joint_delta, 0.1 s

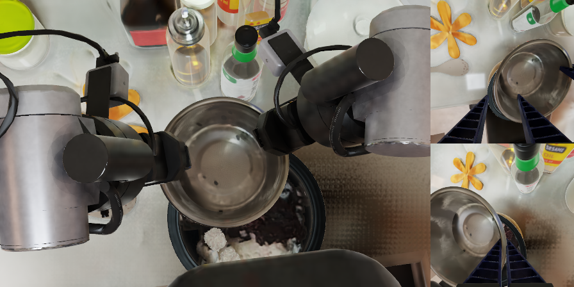R joints -62 -60 33 -130 -88 92 -33, 301 -95 230, 14 33 -93, 37 -89 -26, 9. L joints -76 57 -37 -134 93 96 -7, 269 58 268, 15 -25 -96, 3 -96 26, 47. Camera 159 4 956, 18 -2 -98, -13 -99 0

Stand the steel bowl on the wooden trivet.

R500500500500500500500491 L506521440490467451503499
